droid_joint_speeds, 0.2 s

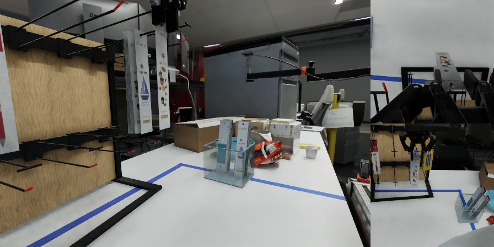R joints 14 -26 5 -133 1 107 13, 392 140 393, -1 0 -100, -9 100 0, 33. Camera 191 398 267, 54 -83 -13, -84 -54 -2

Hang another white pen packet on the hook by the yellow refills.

[-0.01, 0.19, -0.02, 0.08, -0.03, 0.11, -0.01, 1.00]
